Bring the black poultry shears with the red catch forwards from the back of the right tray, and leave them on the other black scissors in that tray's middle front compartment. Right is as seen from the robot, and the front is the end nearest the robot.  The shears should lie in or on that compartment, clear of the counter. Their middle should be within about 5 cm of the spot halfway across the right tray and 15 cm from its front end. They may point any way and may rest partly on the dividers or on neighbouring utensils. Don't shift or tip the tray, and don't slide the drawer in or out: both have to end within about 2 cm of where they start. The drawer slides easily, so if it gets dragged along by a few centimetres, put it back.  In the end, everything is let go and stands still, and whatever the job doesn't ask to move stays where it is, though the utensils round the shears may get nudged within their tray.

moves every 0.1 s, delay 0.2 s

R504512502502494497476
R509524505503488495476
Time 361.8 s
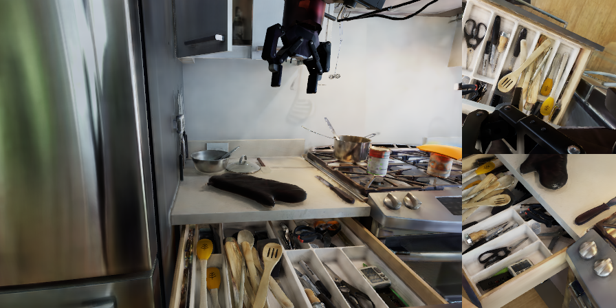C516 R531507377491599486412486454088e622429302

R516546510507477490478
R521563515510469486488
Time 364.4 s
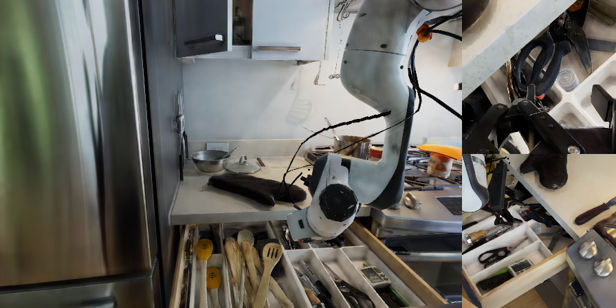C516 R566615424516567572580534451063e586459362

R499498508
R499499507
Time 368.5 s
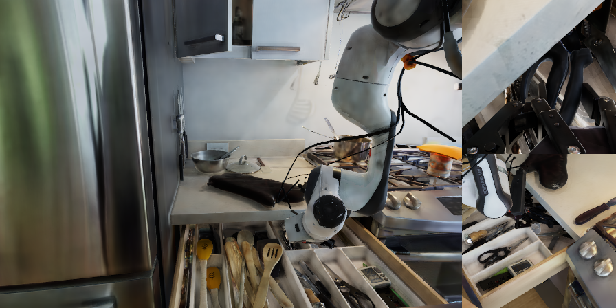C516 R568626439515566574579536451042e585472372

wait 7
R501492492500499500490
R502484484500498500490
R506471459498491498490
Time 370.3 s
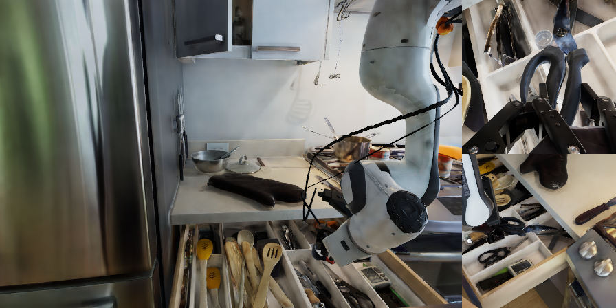C516 R573618399493576565596523482040e589454359

R508481449501485496490
R504482469503490498490
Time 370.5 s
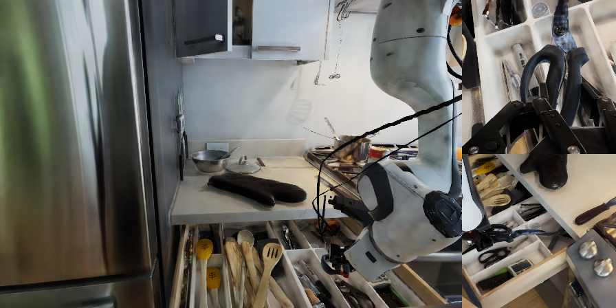C516 R575617387488579560598520492040e590451356

R501484483504493499490
R499485496505496499490
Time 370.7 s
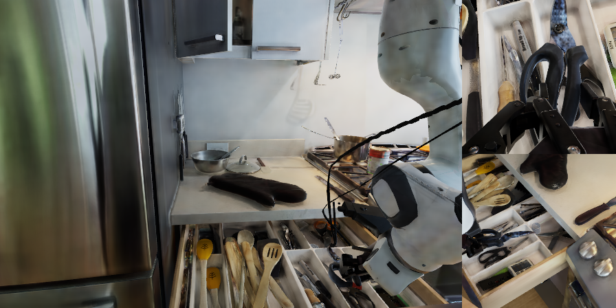C516 R577616379487580558598519497039e589449353

R499486504505498500490
R498486508505498500490
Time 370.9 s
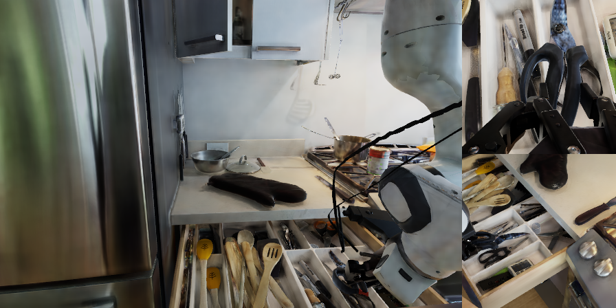C516 R577616376486580558598518499039e589449352

R498487508505499500490
R498487508505499500490
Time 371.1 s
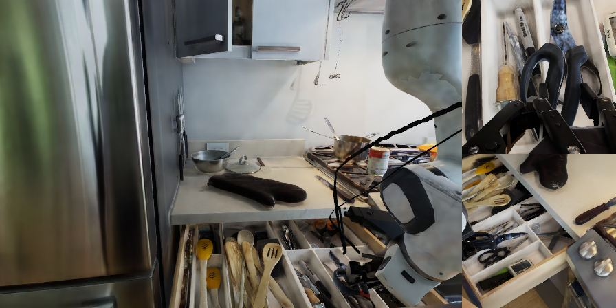C516 R577616376485580558598518499039e589448352

R498487508504499500490
R499488506504499500490
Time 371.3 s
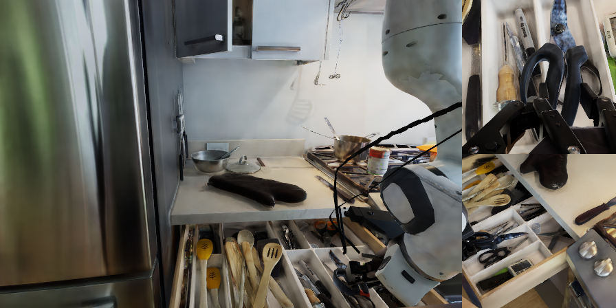C516 R577616376485580559598518500039e589448352

R500491504
R501494502
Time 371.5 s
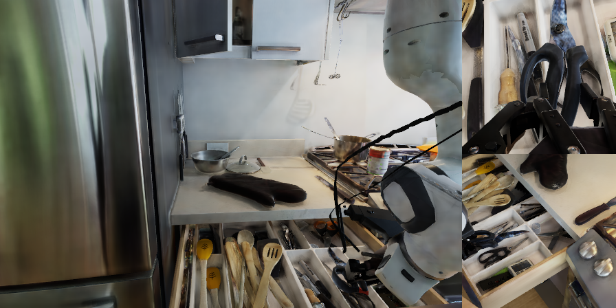C516 R576614378485579560598519501039e590447351

R501498500
hold
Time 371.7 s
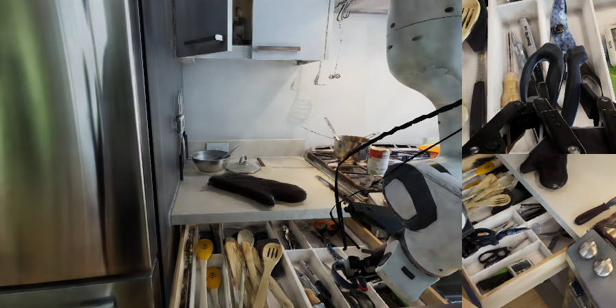C516 R576613378484578561598519502039e591446350

R500502500
R500503500
